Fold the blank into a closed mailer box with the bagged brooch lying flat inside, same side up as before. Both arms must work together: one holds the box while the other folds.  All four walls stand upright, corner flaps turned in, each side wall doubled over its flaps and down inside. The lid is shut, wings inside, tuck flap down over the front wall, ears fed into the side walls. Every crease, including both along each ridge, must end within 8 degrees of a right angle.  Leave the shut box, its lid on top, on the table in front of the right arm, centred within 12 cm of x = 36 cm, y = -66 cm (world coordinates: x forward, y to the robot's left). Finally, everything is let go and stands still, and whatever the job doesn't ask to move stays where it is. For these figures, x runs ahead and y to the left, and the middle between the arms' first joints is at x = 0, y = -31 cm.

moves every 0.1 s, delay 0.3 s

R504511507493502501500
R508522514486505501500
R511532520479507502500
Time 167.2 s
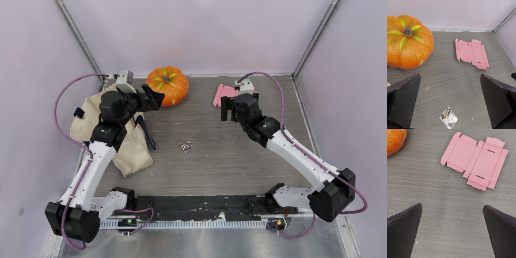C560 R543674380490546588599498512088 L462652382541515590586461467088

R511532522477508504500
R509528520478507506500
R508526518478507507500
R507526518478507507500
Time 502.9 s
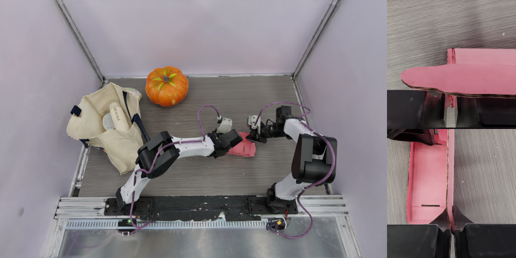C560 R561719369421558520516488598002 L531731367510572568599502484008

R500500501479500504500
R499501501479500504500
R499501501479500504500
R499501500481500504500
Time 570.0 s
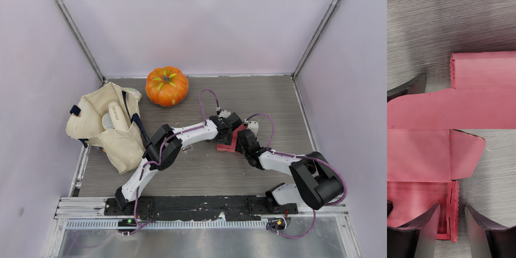C560 R560732367506565575600500492038 L529733372505589546599503485070

R500500501500500500495 L497509496499501502500
R500500502500500501495 L497509496499501502500
R500500503500500501494 L497509496499501502500
R500499504500499501494 L497509496499501502500
R499499504500499500495 L497509496499501502500
R498499503500499500494 L497509496499501502500
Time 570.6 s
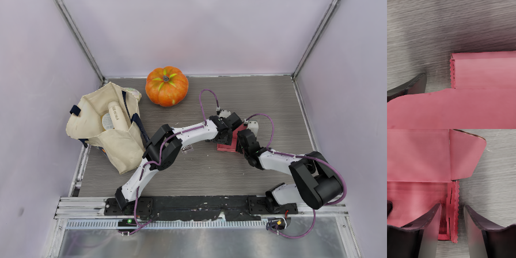C560 R560732367506566575600500492033 L529733372505589546599503485070

R499499502500499499494 L497509496499501502500
R499499502499500499494 L497509496
R500499502499500499494 L497509496499501502500
R500499502499500498494 L497509496499501502500
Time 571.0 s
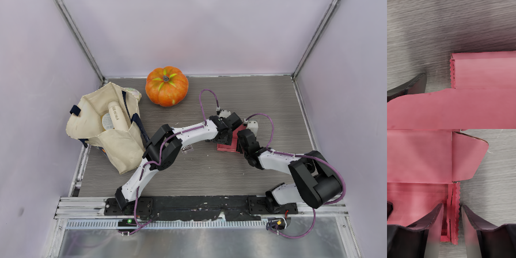C560 R560732367506565576600500493026 L529733372505589546599503485070

R500499501499500498494 L497509496499501502500
R500499501499500498494 L497509496499501502500
R501499500499500499494 L497509496499501502500
R500499500499500499494 L497509496499501502500
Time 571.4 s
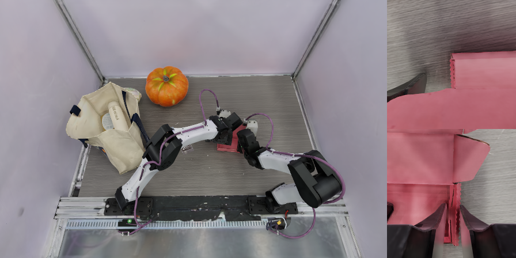C560 R560732368506565576600500493018 L529733372505589546599503485070

R500499500500500500495 L497509496499501502500
R499499500500500500495 L497509496499501502500
R499499500501500500495 L497509496499501502500
R499499500501500501495 L497509496499501502500
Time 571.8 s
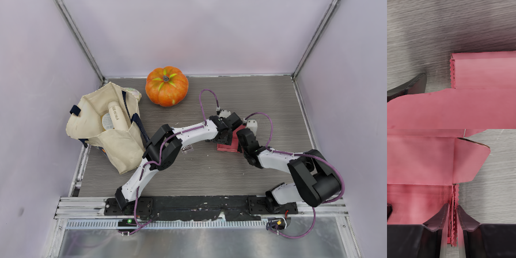C560 R560732368507566575600498493009 L529733372505589546599503485070

R499499500501500501495 L497509496
R499499500500500501514 L497509496499501502500
R499499500500500501513 L497509496
R499499500500500500511 L497509496
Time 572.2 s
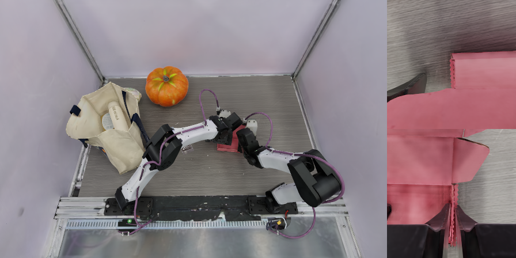C560 R560732368507566575600498493008 L529733372505589546599503485070

L497509496499501502500
L497509496499501502500
L497509496
L497509496499501502500
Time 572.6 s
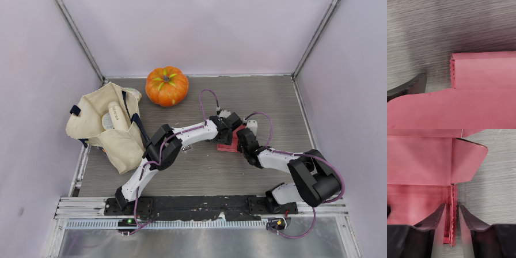C560 R560732368508566575600497492020 L529733372505589546599503485070

L497509496499501502500
L497509496499501502500
R499497501501500504500 L497509496499501502500
R499494501501500507500 L497509496499501502500
R499491501501500510500 L497509496499501502500
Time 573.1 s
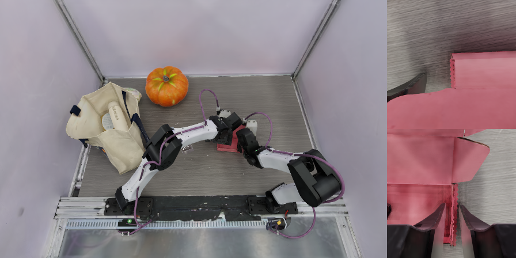C560 R560732368508566575600497493020 L529733372505589546599503485070

R499490500501500513500 L497509496499501502500
R500494499501500510500 L497509496
R499499498500500507500 L497509496499501502500
R499505496499499504500 L497509496499501502500
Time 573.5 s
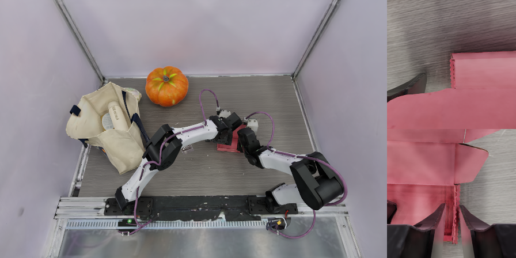C560 R560730368504565576600502493020 L529733372505589546599503485070

R501507495498500502500 L497509496499501502500
R502507495 L497509496499501502500
R502507495 L497509496499501502500
R503507496 L497509496499501502500
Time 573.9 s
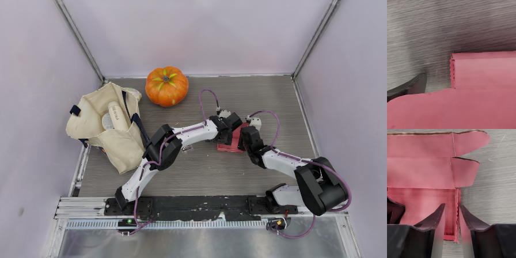C560 R559727369500564577599508493020 L529733372505589546599503485070

R503505497 L497509496499501502500
R502502499 L497509496
L497509496499501502500
L497509496499501502500
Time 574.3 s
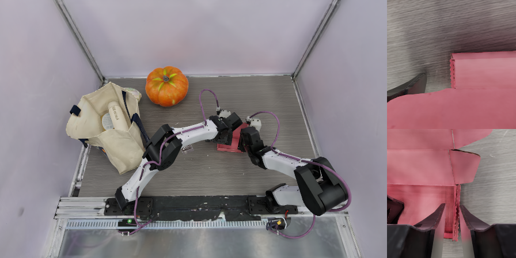C560 R559729368499565576599509494020 L529733372505589546599503485070

R499499502 L497509496499501502500
R499498502 L497509496499501502500
R499498502 L497509496499501502500
L497509496499501502500
L497509496499501502500
R501493501 L497509496499501502500
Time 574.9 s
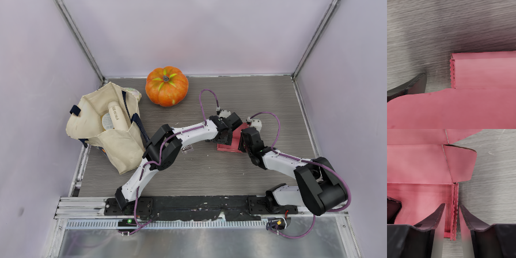C560 R560729367499566575599509493020 L529733372505589546599503485070

R502488502500501501500 L497509496499501502500
R503482501501501502500 L497509496499501502500
R504477501502501503500 L497509496499501502500
R502481502 L497509496499501502500
R500486502 L497509496499501502500
R498493502 L497509496499501502500
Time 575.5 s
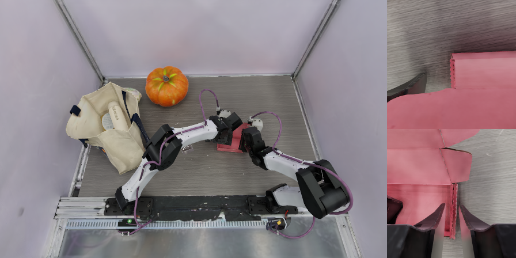C560 R561727367499565576599510492020 L529733372505589546599503485070

R498495502 L497509496499501502500
R498494503 L497509496499501502500
R498494503 L497509496499501502500
R498494503 L497509496499501502500
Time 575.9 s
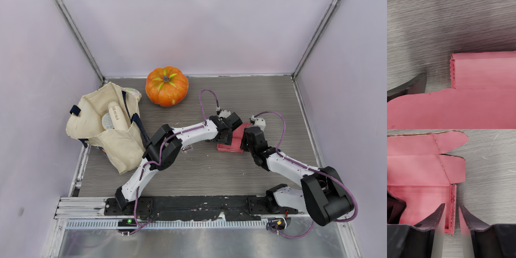C560 R561725367499563577599512492020 L529733372505589546599503485070

R499497501 L497509496499501502500
L497509496499501502500
L497509496499501502500
L497509496499501502500
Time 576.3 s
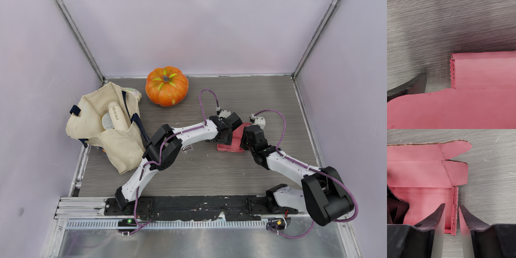C560 R561723368498563577599512492020 L529733372505589546599503485070

L497509496499501502500
L497509496499501502500
R504497502503492500480 L497509496499501502500
R509496503506484500480 L497509496499501502500
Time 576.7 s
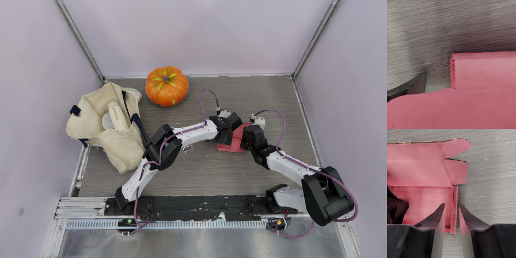C560 R561723368498564577599512492020 L529733372505589546599503485070

R513494504508477500487 L497509496499501502500
R511496501510472499500 L497509496499501502500
R505500502509467499500 L497509496499501502500
R499501505509464499500 L497509496499501502500
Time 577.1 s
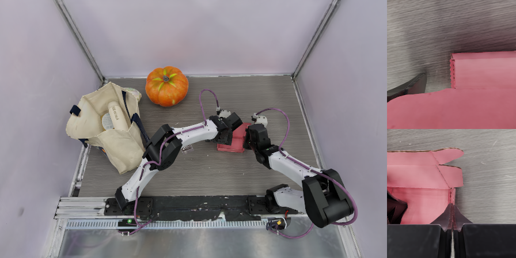C560 R564722369495563578599514496000 L529733372505589546599503485070

R497501507509463500500 L497509496499501502500
R495502508509463500500 L497509496499501502500
R494498510510462500500 L497509496499501502500
R495490514512462501500 L497509496
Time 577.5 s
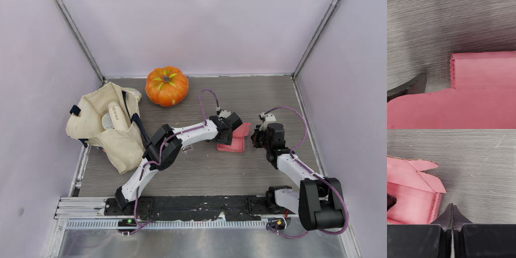C560 R570721371478558578598515517000 L529733372505589546599503485070

R492488518515465503500 L497509496499501502500
R488493516514467506500 L497509496499501502500
R484500511512469508500 L497509496499501502500
R485500512512471509500 L497509496499501502500
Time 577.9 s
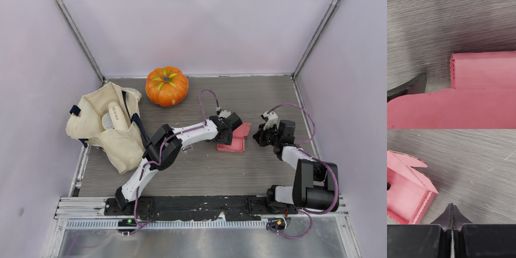C560 R574722376454553571588514546000 L529733372505589546599503485070

R481495514512478507500 L497509496499501502500
R477492515510484505500 L497509496499501502500
R473492508508489503500 L497509496499501502500
R471493504506492502500 L497509496499501502500
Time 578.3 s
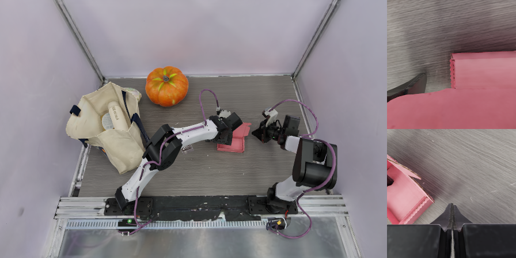C560 R572724380436546562575518564000 L529733372505589546599503485070

R478495497504494502500 L497509496499501502500
R484497491503497502500 L497509496499501502500
R490499486501498502500 L497509496499501502500
R490500483 L497509496499501502500
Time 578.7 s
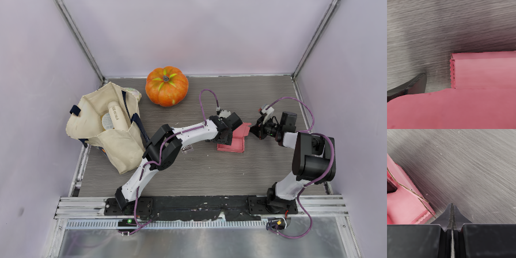C560 R567722383431542559570515570000 L529733372505589546599503485070

R492499484 L497509496499501502500
R493500484 L497509496499501502500
R494501484 L497509496499501502500
R494503482 L497509496499501502500
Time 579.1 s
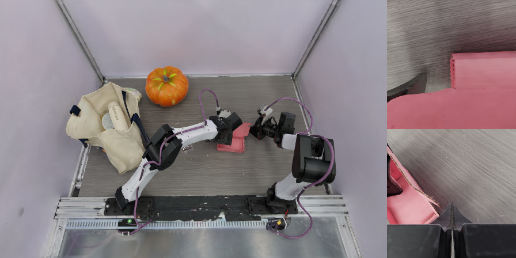C560 R565721381431540560569514571000 L529733372505589546599503485070

R494503482 L497509496499501502500
R493504481 L497509496499501502500
R493504481499497501500 L497509496499501502500
R492504481498497501500 L497509496499501502500
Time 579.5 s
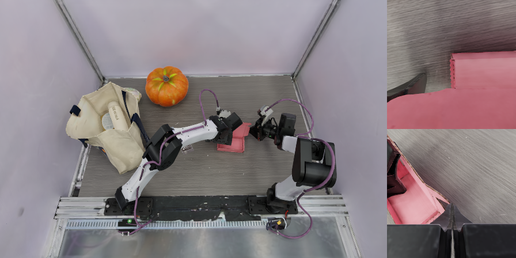C560 R565720380431540560569513571000 L529733372505589546599503485070

R492505483498498501500 L497509496499501502500
R492506484498498501500 L497509496499501502500
R491508484497498501500 L497509496499501502500
R491508485497498501500 L497509496499501502500
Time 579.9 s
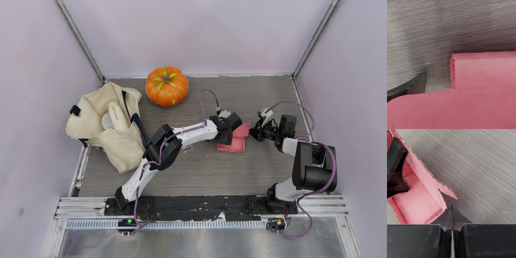C560 R564719378431539561569512571000 L529733372505589546599503485070

R492507487498498501500 L497509496499501502500
R493506488498498501500 L497509496499501502500
R494506489 L497509496499501502500
R494506489 L497509496499501502500
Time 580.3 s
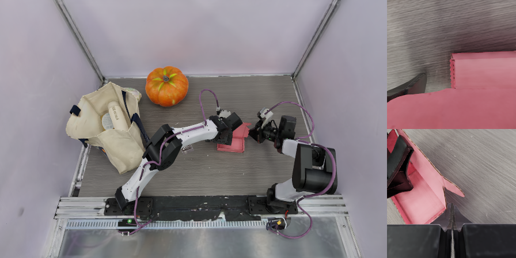C560 R563719377430539560569513571000 L529733372505589546599503485070

R494506490 L497509496499501502500
R495505491 L497509496499501502500
R496502495 L497509496499501502500
R498500498 L497509496499501502500
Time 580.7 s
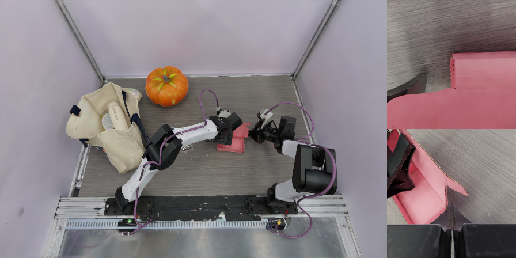C560 R563720376430540560569514571000 L529733372505589546599503485070

L497509496499501502500
L497509496499501502500
L497509496499501502500
L497509496499501502500
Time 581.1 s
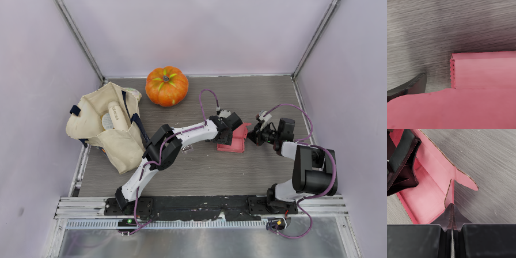C560 R562721374430540559568515572000 L529733372505589546599503485070

R499499500499499501500 L497509496499501502500
R498499499 L497509496499501502500
R497499499497499501500 L497509496499501502500
R497499499497499501500 L497509496499501502500
R496499498497499501500 L497509496499501503500
R497498499 L497509496499501502500
R497497500 L497509496499501502500
R496497500 L497509496499501502500
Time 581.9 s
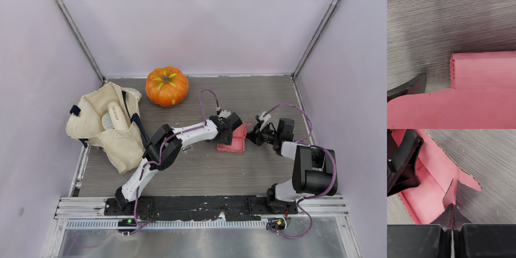C560 R561721373429540558568516572000 L529733372505589546599503485070

R497498500 L497509496499501502500
R498498500 L497509496499501502500
R499499500 L497509496499501502500
L497509496499501502500
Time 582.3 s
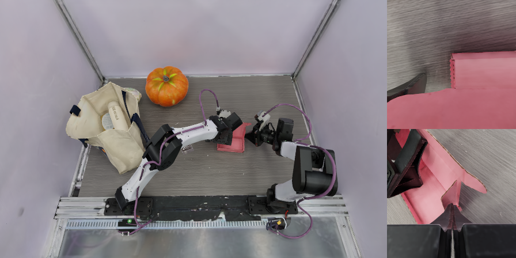C560 R560720373428540557567517572000 L529733372505589546599503485070

L497509496499501502500
L497509496499501502500
L497509496499501502500
L497509496499501502500
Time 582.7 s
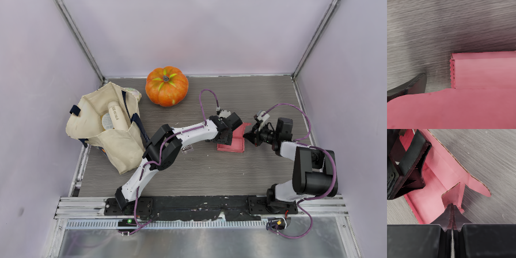C560 R559720373428540556566517573000 L529733372505589546599503485070

L497509496499501502500
L497509496499501502500
L497509496499501502500
L497509496499501502500
L497509496499501502500
L497509496499501502500
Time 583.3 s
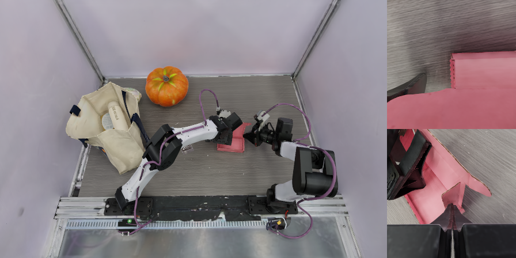C560 R559720372428540557567518572000 L529733372505589546599503485070

L497509496499501503500
L497509496499501502500
R503498500499501498500 L497509496499501502500
R506497499499503497500 L497509496499501502500
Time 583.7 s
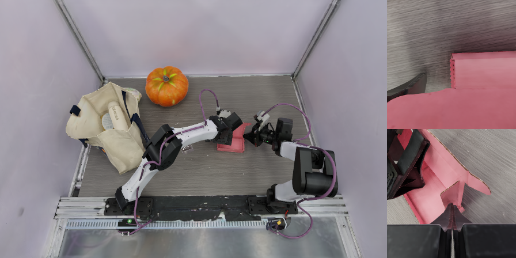C560 R560720372429541557567518572000 L529733372505589546599503485070

R506497497500509496500 L497509496499501502500
R506497497502515496500 L497509496499501502500
R505500495501519496500 L497509496499501502500
R505505494501522497500 L497509496499501502500
R508504498502525496500 L497509496499501502500
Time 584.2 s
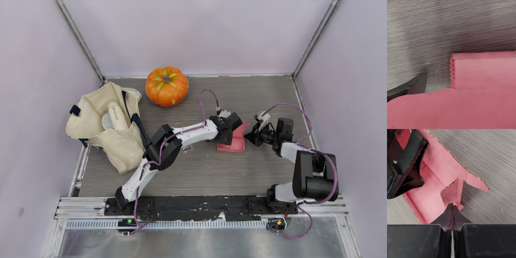C560 R561719372432543559570516569000 L529733372505589546599503485070

R510503500503526496500 L497509496499501502500
R510502502500528497500 L497509496499501502500
R510501505498530497500 L497509496499501502500
R510502505496531498500 L497509496499501502500
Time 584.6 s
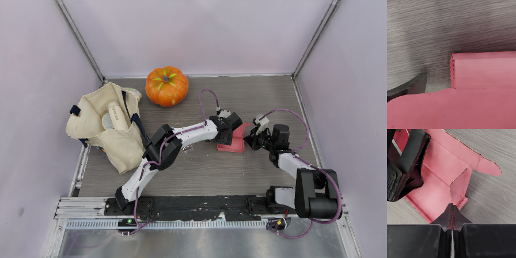C560 R560720368445546570581513557000 L529733372505589546599503485070

R511506502494532498500 L497509496499501502500
R513509500492533498500 L497509496499501502500
R514508500492534498500 L497509496499501503500
R514505501493534498500 L497509496499501502500
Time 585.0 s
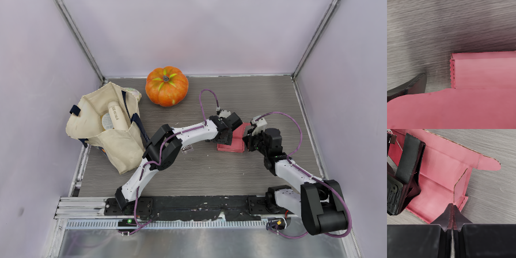C560 R558719368462547579592510538000 L529733372505589546599503485070

R514500504494535498500 L497509496499501502500
R514499506497527498500 L497509496499501502500
R514500505498520498500 L497509496499501502500
R514501504500513498500 L497509496499501502500
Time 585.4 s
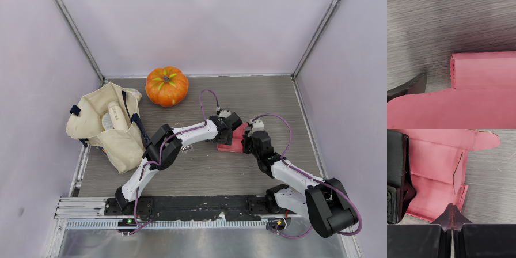C560 R558721366483555582598510514000 L529733372505589546599503485070

R510500504500509499500 L497509496499501502500
R506498505501506499500 L497509496499501502500
R504498505501504499500 L497509496499501502500
R503497505501503499500 L497509496499501502500
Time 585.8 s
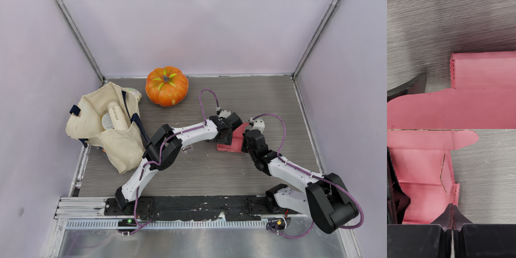C560 R560722366497558582600509497000 L529733372505589546599503485070

R501497504 L497509496499501502500
R500498503 L497509496499501502500
L497509496499501502500
L497509496499501502500
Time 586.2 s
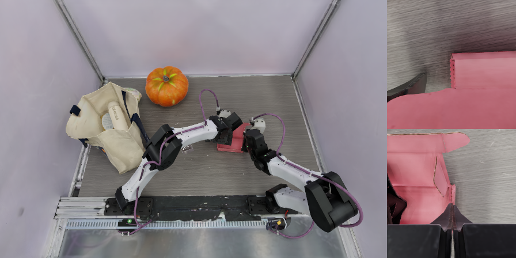C560 R561722367501558582599508493000 L529733372505589546599503485070

L497509496499501502500
L497509496499501502500
L497509496499501502500
R499499501501499499540 L497509496499501502500
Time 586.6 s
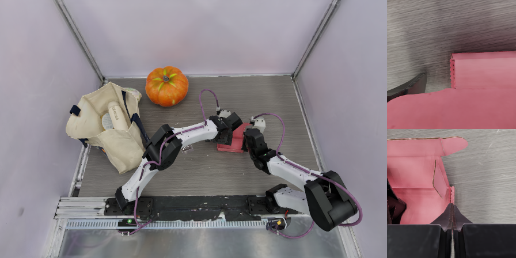C560 R562722367502558582599508492000 L529733372505589546599503485070

R499500501501500497540 L497509496499501502500
R499500501500501496534 L497509496499501503500
R499500502500501495500 L497509496499501502500
R501499507501502496500 L497509496499501502500
R503499510501502496500 L497509496499501502500
R504500510500501497500 L497509496499501502500
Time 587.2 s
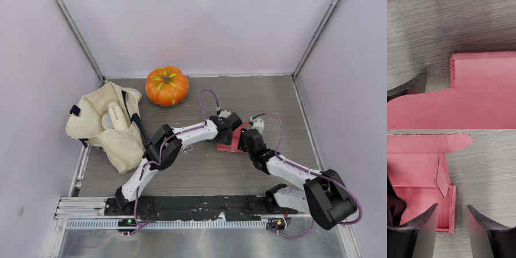C560 R561722367502558582600506493040 L529733372505589546599503485070

R503498511 L497509496499501502500
R503496512 L497509496499501502500
R503496513502500498500 L497509496499501502500
R503497510 L497509496499501502500
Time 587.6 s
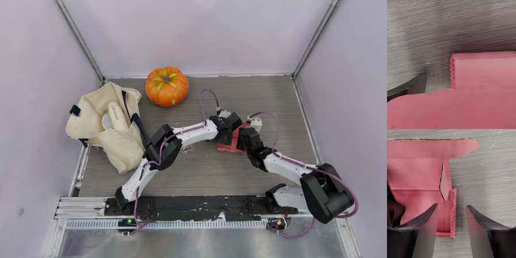C560 R560723368505559581600503492040 L529733372505589546599503485070

R503497507 L497509496499501502500
R504497505 L497509496499501502500
R505497504 L497509496499501502500
R505497503501500499500 L497509496499501502500
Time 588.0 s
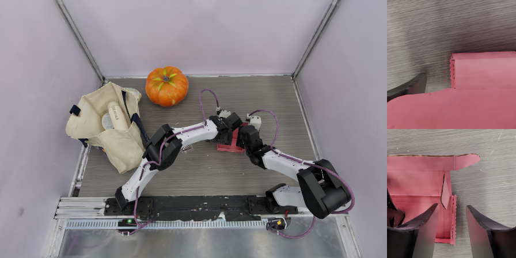C560 R561723371506558581600502492040 L529733372505589546599503485070

R505497502 L497509496499501503500
R505498501501499498500 L497509496499501502500
R505498501 L497509496499501502500
R504498501 L497509496499501502500
